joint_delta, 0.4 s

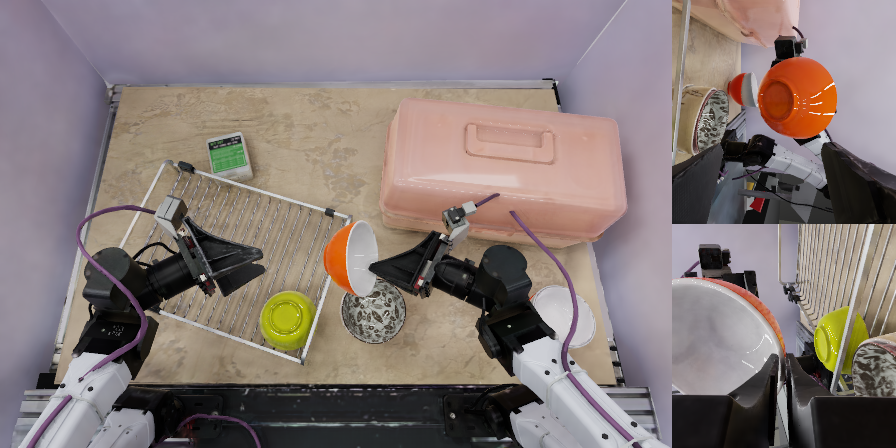R joints 19 63 23 25 -40 76, 241 -80 194, 49 84 -22, -6 -22 -97, 5. L joints -6 56 24 22 52 -81, 243 120 236, 51 -85 -13, 6 -12 99, 74. Camera 79 -16 847, 34 1 -94, 0 -100 -1

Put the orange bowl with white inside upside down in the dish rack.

R560609504777488605495 L482574453804507319501
